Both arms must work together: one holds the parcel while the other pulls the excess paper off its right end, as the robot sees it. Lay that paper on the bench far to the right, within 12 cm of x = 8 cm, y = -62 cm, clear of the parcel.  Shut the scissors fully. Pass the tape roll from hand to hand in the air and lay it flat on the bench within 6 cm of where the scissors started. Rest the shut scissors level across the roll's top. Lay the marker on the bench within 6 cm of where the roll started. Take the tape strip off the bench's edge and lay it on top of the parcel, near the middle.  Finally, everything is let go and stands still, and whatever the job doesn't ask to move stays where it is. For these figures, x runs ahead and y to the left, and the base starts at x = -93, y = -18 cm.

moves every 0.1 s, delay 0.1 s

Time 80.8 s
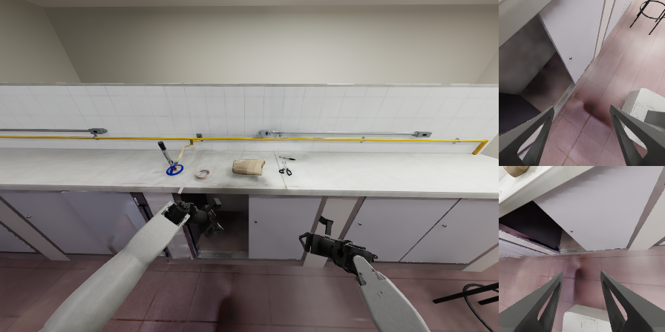C529 R560642340467563570590544503060e604656209 L467643361556576532547503412090e393627247 E500529

R483464491499499510500 L507456504498520501500e487464537
R482465493499499511500 L509455504497520500500e493466539
R478464493500499512500e505498515 L510454504497521500500e497466541
R477464494500499512500e545482522 L510452504497522500500e501466542
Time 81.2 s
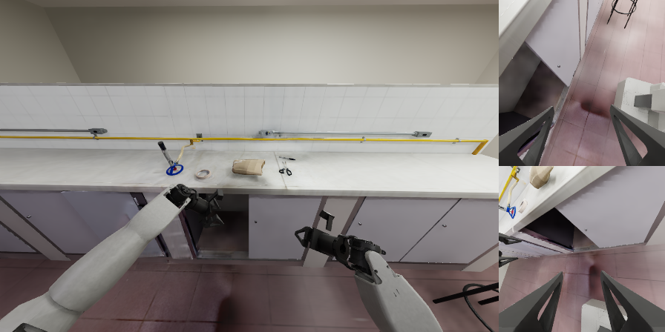C529 R550628336456559568581558503060e606655214 L471631360562577514525498403090e390616259 E500529

R482465495499499510500 L510450503496524500500e504464544
R483463497498499510500e565467533 L511448503496525500500e506461546
R480460498499499512500e552469535 L513447503496525500500e509459547
R477458498499498513500e537474535 L515444502496527500500e512456549
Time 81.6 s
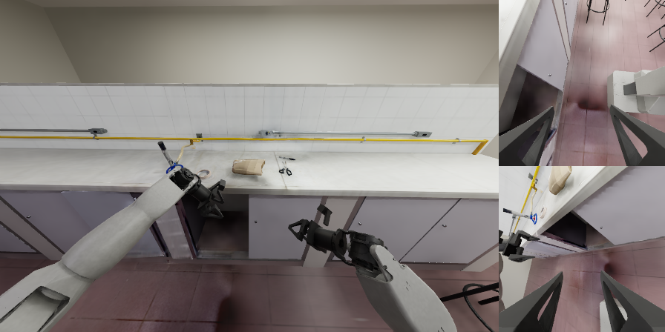C529 R541617333446553565571571501060e619649223 L473619360563578496502493400090e391607270 E500529

R479460500500499511500 L518442502496528500500e516454550
R480463502500500511500 L518440502495529500500e518448551
R475465501499499512500e503491529 L518438502495530500500e514432551
R486477501500499507500e506491520 L513449502497524500500e510442540
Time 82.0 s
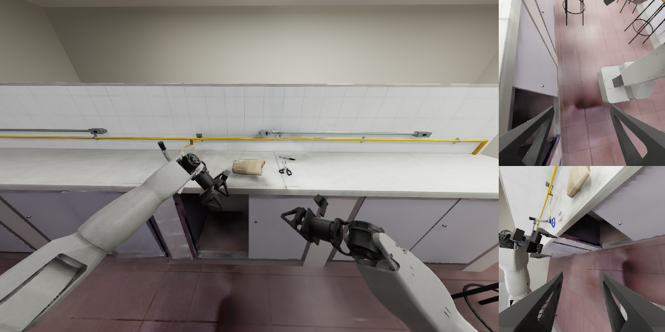C529 R531603333437545563557582500060e625643233 L478608359561577478480488403090e393597281 E500529

R499488503 L508459502498518500500e507453530
R505496503 L504468503499513500500e505465521
L502477504500507500500e503477513
L501486504
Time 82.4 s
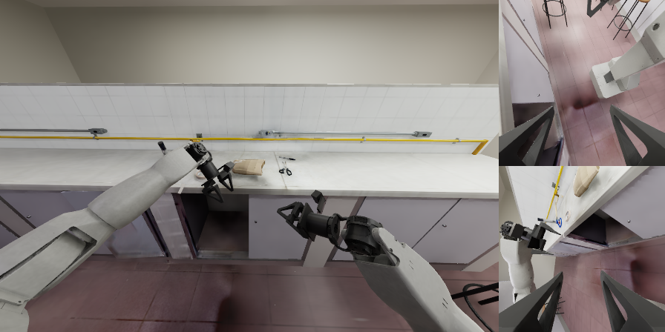C529 R530600333435543563556583502060e626642237 L480599360555577467465485407090e395587288 E500529

R502499501 L501495501
hold
L500503499
hold
